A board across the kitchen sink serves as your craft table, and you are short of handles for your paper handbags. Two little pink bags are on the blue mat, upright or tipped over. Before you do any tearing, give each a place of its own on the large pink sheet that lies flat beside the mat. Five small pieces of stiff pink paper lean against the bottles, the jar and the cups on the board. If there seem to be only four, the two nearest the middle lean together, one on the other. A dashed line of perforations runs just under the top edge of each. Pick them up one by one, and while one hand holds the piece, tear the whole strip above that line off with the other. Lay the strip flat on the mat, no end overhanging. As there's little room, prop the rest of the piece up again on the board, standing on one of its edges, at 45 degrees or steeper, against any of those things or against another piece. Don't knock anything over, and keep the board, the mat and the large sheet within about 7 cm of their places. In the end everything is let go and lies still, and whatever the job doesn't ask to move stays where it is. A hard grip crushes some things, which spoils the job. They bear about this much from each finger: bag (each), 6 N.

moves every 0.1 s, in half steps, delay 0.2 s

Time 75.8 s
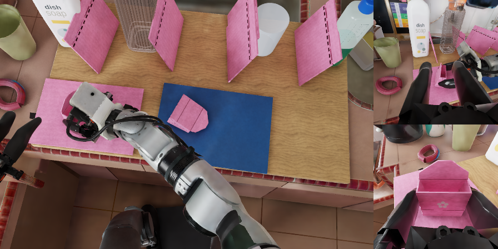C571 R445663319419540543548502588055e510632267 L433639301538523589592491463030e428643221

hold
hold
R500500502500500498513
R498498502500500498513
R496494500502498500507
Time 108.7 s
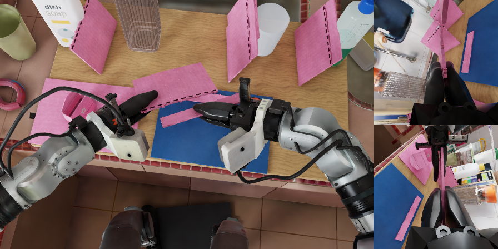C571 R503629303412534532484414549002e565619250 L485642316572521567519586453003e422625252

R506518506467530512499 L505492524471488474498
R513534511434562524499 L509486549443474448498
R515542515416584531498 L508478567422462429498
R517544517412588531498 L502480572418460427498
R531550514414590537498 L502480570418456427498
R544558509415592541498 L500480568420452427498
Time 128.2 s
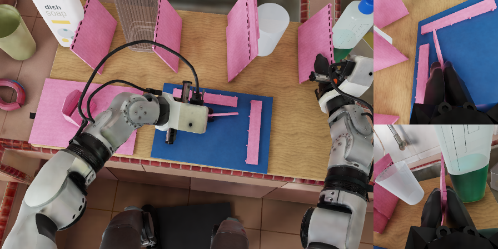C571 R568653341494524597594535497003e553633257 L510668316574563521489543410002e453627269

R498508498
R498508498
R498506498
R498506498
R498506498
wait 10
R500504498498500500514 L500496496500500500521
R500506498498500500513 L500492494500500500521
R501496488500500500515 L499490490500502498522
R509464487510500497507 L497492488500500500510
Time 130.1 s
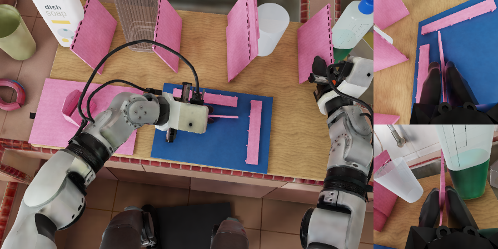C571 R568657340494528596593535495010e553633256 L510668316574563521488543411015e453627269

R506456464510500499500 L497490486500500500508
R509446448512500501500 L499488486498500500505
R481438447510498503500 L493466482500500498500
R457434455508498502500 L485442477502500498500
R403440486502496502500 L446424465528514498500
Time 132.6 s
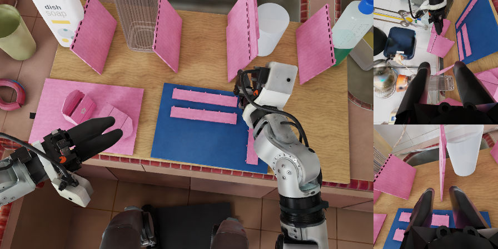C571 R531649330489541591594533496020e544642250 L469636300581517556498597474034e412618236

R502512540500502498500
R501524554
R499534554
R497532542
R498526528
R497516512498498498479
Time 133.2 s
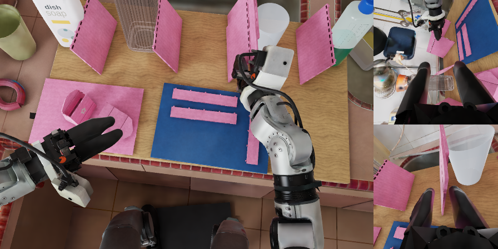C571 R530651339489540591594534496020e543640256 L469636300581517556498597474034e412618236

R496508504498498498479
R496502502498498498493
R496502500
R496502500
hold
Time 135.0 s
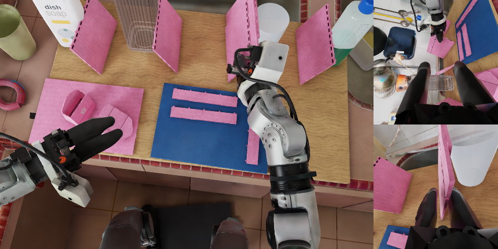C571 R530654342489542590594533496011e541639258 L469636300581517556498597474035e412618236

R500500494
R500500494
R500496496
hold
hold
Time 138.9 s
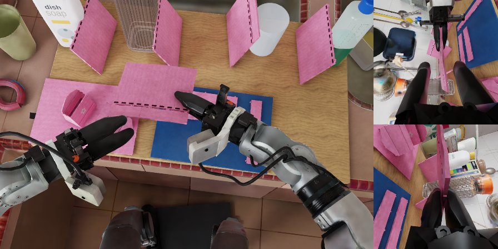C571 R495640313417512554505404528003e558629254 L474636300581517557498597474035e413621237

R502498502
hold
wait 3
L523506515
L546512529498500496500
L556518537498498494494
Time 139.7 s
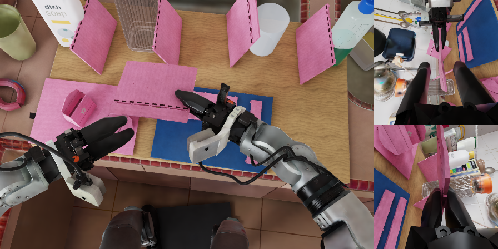C571 R496639314417511555505404527002e558629254 L475636300581517556498597474035e414621238

L552526537496496496494
L538522528
L527518520498496500500
L511512511498498500471
L506504504498500500471
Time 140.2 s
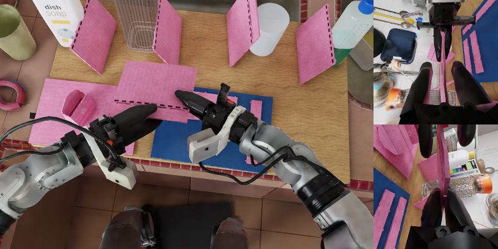C571 R496639314417511555505404527002e558629254 L486639307581514557502596474029e420629246

L502500502500500500486
hold
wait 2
L500498492
L499496488
L491494479
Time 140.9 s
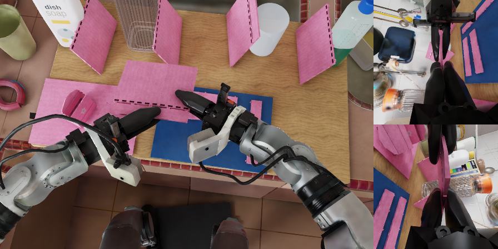C571 R496639314417511555505404527002e558629254 L487640308581514557502596473002e420629246

L483492475
R504502504 L474490472
R508502508 L463490476
L473486478
L483488485
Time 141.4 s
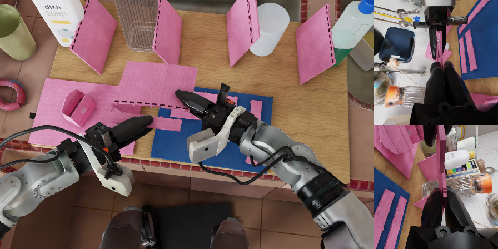C571 R496639314417511555505404527002e558629254 L482639303580516558501596473002e418627242

L492490492
L494494496
L498494498
L498496500
hold
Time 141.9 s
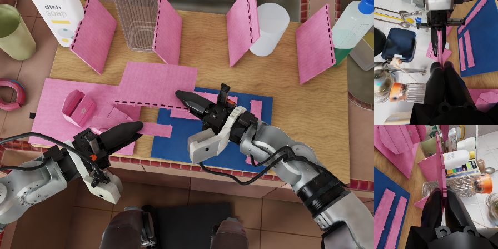C571 R496639313417511555505404527002e558629254 L480638301581514557501596474002e415625239

hold
hold
hold
hold
hold
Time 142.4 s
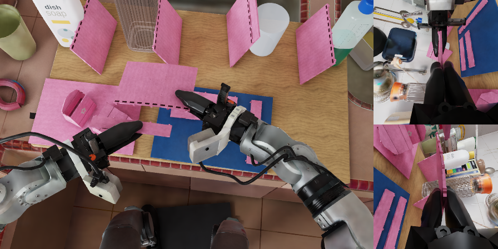C571 R496639314417511555505404527002e560628251 L480638301581514557502596474002e417626242

R548488495482528507498 L543530511464504506498
R599474490463558512498 L587560521427508512498
R627458484453578517498 L613584527403506518498
R629448484453582523498 L609604525394500524498
R635464484448580531498 L591612519404496526498
R641482484445576541498 L575616519414494529498
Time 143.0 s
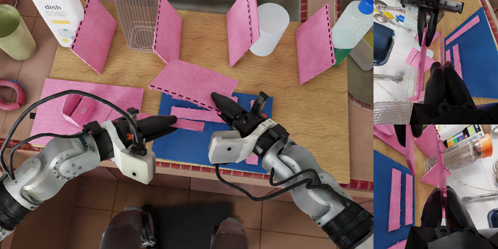C571 R517635312444525579527415545002e566624240 L499647306582542539494574433002e427630254

R641504484443570551498 L537602512449494521498
R641518482444566559498 L508588508477494513498
R637532488448562567498 L494556500496500506498
R635542492450560571498 L500528500
R603544524463556576498 L504508498
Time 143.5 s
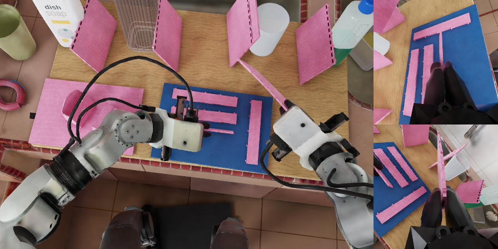C571 R547637309474547585578459546002e568621231 L507668308575563522491542410002e443632264

R575544553477556579498 L506504498
R544548573489552578498 L506502496
R531558578494550574498 L506502496
R524558572496542562498 L506500496
R524556564497536550498 L508500496
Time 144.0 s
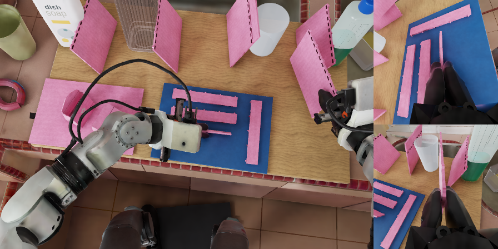C571 R563643320479544587598514516002e565628238 L508669308575563521490543410002e444632264

R524552537496520528498 L506500498
R523548517495510510498
R518538501
R508526500496500496498
R500516500496498496498
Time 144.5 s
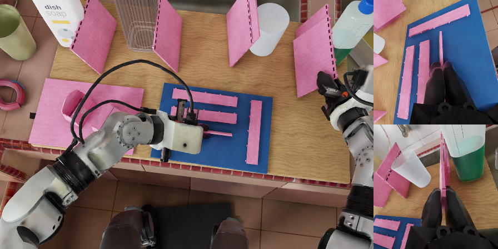C571 R568653331485538591590543497002e558633249 L508669308575563521488544411002e444632264

R496512500496496496498
R496510498496496496498
R496510498498498494498
R498508498498498494498
R498506498498498494498
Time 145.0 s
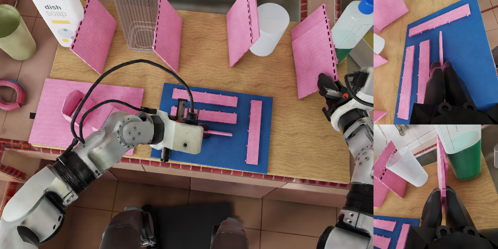C571 R568654331484539591590544497002e558633249 L508669308575563521488544411002e444632264

R498508498
R498504498
hold
hold
hold
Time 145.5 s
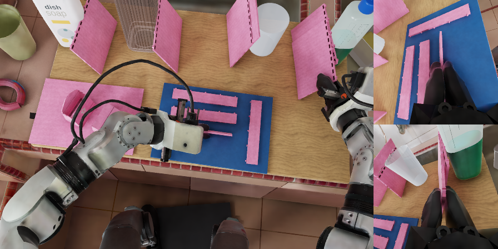C571 R568655331485539591591542497002e558633249 L508669308575563521488544411002e444632264

hold
R502506498498500500509 L498494496500500500519
R502508498 L498488494500500500519
R502508498498500500514 L503482488500500498522
R502508500498500500512 L499486490498498500511
R503496486500500502512 L499486490498498500509
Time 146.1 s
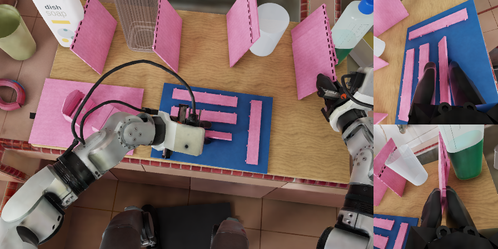C571 R568655331485540590591541497008e558633248 L509668307575563521487544411025e444632264

R504486472500500502506 L499486488498498498505
R507468450 L491464483
R508452438506500504500 L485442479500500498500
R460454474506500504500 L449426477528512500500
R413454519506502502500 L421418477554526499500
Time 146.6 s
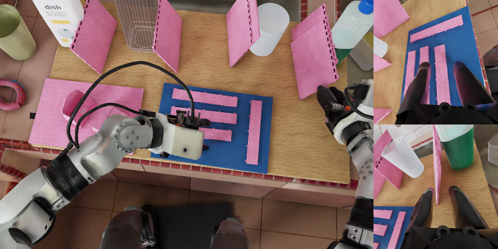C571 R570655321486544589592540495020e558635245 L507662304574564521487544411034e437630261

R377468555504500500500 L397416478578526495500
R370486564500496496500 L395414478587524487500
R370496568501494490500 L395414480586508477500
R374504567499494484500 L399410482582498469500
R407504551501494484505 L427426486564494470500
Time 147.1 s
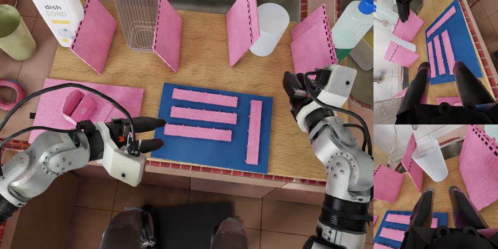C571 R546649331485541590592539498020e551639248 L482646301579545542482582446034e419624248

R436506536501496488505 L448442493547496477500
R469504518500498494500 L472466500525496487500
R481500509 L484486503510496497500
R492496504 L492494504e500506494
R492494504 L494498502
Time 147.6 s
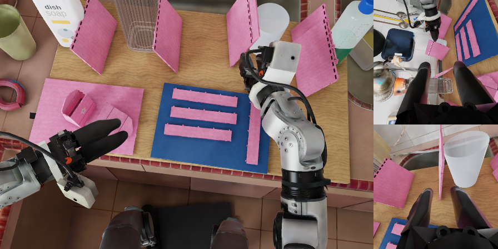C571 R533649339486542589595531500024e544639257 L471636299582517555497596474034e412620236

R492496504 L494498502
R492496504 L494500500
R494494504 L496500500
R494496502
R496498502
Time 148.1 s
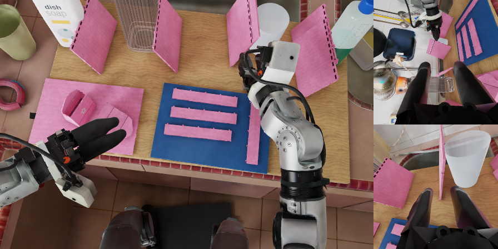C571 R532649339486542590595531500024e544639257 L471636299581517556497597474034e412620235

hold
hold
hold
hold
R501506512
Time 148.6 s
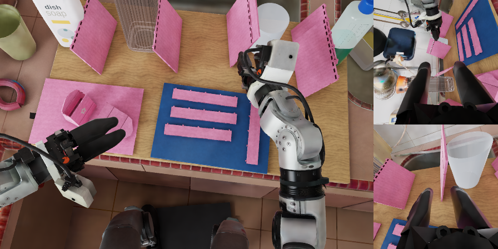C571 R532649339485542590595532501024e543639258 L471636300581517556497597474034e412620235

R502514526
R502522538
R499526544
R497526542
R498526538
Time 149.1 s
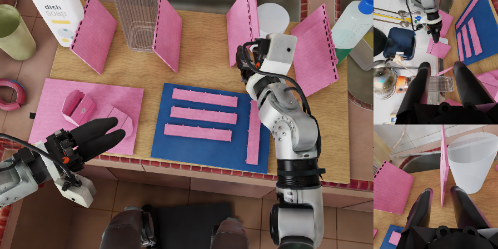C571 R531651345485541590595532502024e542637261 L471636300581517556497597474034e412620235

R500520526
R501516516
R500508508500500500475
R498502504500498500475
R500498502500498500490
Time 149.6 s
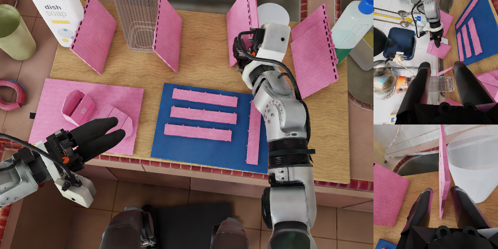C571 R531655351485542590595532501010e539634266 L471636300581517556497597474034e412620235

hold
hold
hold
hold
hold
hold
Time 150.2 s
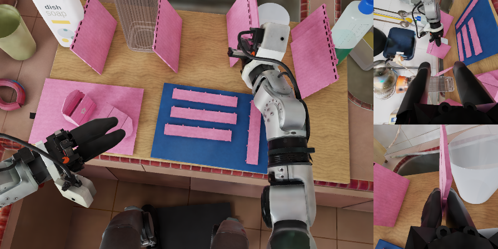C571 R531655351485542590595532501002e539634266 L471636300581517556497597474034e412620235

hold
R492478496
R487458489
R484432459
R488422429
R471412408515476481498
R456406403528454460498
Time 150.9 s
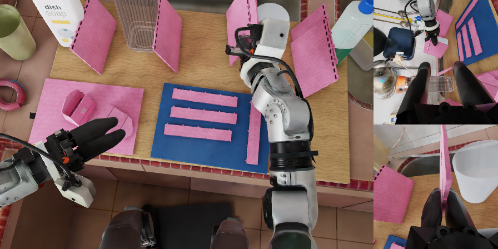C571 R529648347486543589595530501002e541634265 L471636300581517556497597474034e412620235

R441426414538438440498
R426446427540428436498
R429472440544430435498
R433482446550434437498
R433490448556434437498
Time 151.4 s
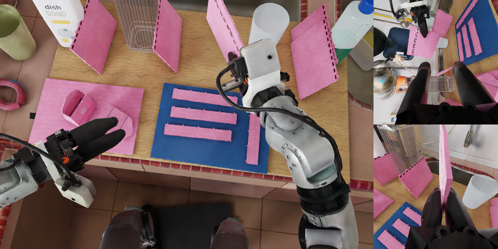C571 R519630329461530587588484545002e554632255 L471636300581517556497597474034e412620235

R437490450560436437498
R439504448568438442498
R441518448573440446498
R447530451575444450498 L513486487
R449534451573446450498 L528472472
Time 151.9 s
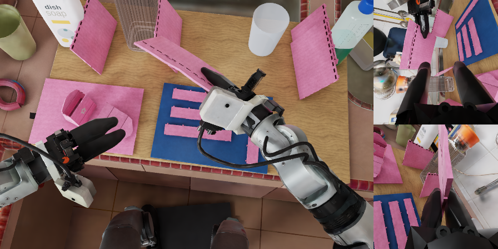C571 R504629317432516572541428555003e562627250 L471636300581517556497597474034e412620235

R464530462554460461498 L530470472
R476522472540472474498 L523476481
R491510487521486489498 L510488493
R498502496508496496498 L504496498
R504498502
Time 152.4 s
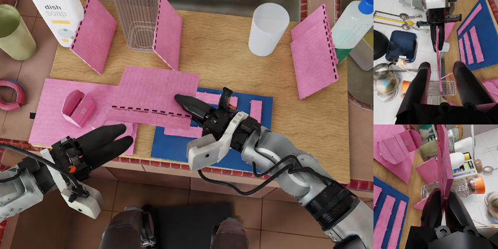C571 R495634309417512555506405530003e562627250 L475631295581517556497597474034e411618233

R504496504
R506496504
R506496504
R504496504
R504498502
hold
